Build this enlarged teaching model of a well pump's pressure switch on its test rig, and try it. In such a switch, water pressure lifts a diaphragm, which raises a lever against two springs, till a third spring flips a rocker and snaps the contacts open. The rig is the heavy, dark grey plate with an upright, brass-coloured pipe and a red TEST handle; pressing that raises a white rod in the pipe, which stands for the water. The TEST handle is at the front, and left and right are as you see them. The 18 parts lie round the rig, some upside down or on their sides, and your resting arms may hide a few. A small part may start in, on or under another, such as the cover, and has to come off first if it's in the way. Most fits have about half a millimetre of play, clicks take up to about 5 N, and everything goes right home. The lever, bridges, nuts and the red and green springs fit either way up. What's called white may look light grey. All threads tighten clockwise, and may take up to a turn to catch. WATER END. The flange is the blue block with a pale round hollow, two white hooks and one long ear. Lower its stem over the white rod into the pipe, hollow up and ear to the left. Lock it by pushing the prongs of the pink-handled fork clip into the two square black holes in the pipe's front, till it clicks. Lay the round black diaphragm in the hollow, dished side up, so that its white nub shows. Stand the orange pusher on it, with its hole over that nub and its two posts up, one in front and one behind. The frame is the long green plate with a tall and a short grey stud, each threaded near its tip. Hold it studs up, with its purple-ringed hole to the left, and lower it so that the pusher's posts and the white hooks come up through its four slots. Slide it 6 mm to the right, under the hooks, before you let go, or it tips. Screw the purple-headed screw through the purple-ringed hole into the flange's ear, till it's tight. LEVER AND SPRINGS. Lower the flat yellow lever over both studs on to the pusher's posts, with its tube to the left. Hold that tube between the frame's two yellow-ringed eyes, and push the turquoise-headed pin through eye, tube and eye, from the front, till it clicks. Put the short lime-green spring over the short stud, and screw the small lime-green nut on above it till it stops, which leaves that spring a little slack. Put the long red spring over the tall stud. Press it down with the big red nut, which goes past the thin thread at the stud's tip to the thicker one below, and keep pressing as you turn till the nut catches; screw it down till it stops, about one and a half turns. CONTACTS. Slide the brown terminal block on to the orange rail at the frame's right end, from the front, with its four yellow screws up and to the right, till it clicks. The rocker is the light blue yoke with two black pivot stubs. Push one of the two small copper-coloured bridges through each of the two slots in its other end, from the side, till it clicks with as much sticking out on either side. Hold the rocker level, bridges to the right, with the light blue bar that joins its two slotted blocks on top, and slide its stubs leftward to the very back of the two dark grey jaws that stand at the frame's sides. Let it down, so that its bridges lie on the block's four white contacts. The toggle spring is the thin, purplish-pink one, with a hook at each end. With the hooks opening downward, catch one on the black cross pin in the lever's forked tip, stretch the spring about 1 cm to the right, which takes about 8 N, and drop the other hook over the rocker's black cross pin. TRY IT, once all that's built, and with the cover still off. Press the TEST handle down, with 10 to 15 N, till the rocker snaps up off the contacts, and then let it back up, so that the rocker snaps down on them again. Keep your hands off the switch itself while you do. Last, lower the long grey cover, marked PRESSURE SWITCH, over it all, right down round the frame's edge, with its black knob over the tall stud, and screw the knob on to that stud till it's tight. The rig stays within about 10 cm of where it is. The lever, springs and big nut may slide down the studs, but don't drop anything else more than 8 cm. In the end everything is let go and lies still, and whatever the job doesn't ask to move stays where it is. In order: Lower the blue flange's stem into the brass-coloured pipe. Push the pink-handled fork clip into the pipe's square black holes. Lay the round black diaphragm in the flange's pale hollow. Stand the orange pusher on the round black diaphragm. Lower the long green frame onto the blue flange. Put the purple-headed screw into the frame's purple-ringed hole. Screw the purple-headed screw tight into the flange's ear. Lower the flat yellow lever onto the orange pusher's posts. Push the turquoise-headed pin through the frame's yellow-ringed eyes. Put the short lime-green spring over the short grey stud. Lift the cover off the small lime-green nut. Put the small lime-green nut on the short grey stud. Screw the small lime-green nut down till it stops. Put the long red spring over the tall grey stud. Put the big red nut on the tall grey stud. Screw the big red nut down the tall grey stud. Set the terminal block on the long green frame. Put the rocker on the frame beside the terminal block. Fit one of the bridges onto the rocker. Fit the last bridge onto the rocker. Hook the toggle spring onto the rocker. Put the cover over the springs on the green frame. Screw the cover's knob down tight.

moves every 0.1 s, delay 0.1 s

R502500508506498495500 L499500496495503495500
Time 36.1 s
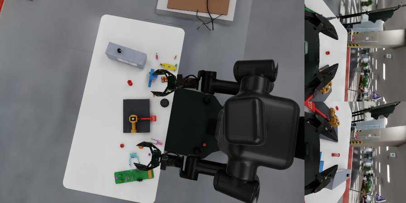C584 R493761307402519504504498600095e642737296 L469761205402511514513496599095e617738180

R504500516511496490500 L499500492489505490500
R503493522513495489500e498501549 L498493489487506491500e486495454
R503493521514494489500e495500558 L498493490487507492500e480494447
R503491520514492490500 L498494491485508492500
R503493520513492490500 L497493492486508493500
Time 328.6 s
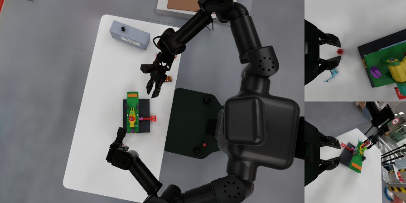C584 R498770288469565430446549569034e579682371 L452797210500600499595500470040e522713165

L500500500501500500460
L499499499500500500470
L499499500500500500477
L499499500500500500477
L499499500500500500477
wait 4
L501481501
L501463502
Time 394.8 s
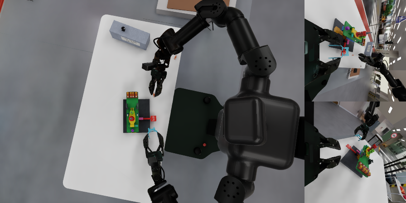C584 R504780290481554418434554552026e577689369 L502774236490543590598488516057e549691125

R501505504505493505500 L503493529508500500490e496520508
R501505504506492506500 L505490535510500500490
R501503502503494504500 L501493523507499500490
R500503502503494504500 L502494523506500500490
R501506504505492505500 L500492530508499501490
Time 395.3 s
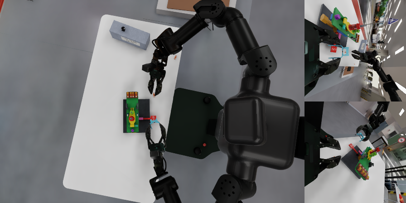C584 R504781292484558420425545547026e575689369 L505771248491532594598486514057e547699128

R501505504505491506500 L502490536509500500490
R501503502503494504500 L501495523506500500490
R501503503503494503500 L498494523506500501490
R501505504504492505500 L498494530507500500490
R500505504504491506500 L499490536508500500490
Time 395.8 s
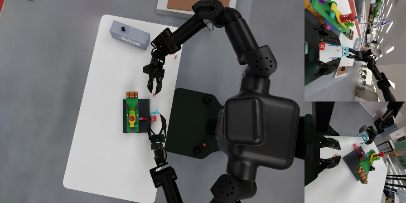C584 R504784294490563423414533539026e574689368 L506767264491518598598484512057e543709136

R501504502503494503500 L498494523505499500490
R500503503503494504500 L497494523505499501490e500518515
R501504504504492505500 L497494527506499501490e500521519
R501505503503493504500 L498493528506500500490
R501503502502494503500 L497495521505500500490
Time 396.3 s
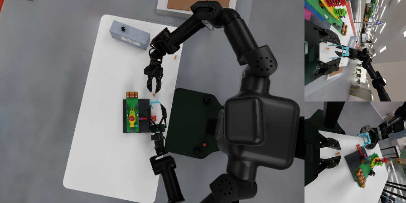C584 R503786296493567426407523529026e572689367 L506764279490507599598483511057e541718145

R502503502502496502500 L496495514504500500490
R501505504504491504500 L498498506
R501507506506486507500 L497499501
R500505504504492505500 L498499500
R501505504503492504500 L498498501
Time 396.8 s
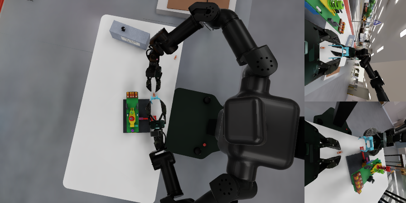C584 R504787298498571430402514516026e570689366 L505763283491503600598483510057e540722149

R501505505503489505500 L498498501
R500506505503490504500 L498498501
R501507506504491504500
R502507505504490505500
R502505505503489505500
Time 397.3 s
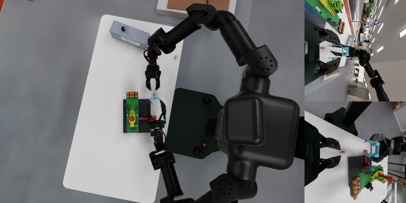C584 R503790301503575434400505501026e567689365 L505763284491503599598483510057e540722150

R501503503502493502500
R501503501
R501502500
R501501500
R502501500
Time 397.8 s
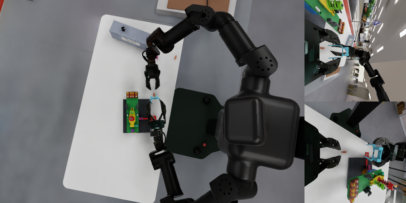C584 R503791302506577436400500491026e565690363 L505763284490503599598483510057e540722150

R502501499
hold
hold
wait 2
R501505496
R501510493
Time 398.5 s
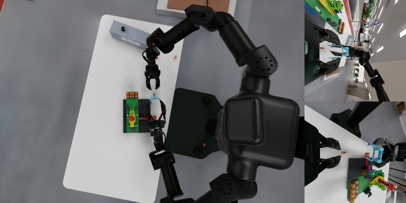C584 R504791302506577436400500491026e565690363 L505763284490503599598483510057e540722150

R502511493500501500500
R502509495
R502506496
R502506495
R501506496
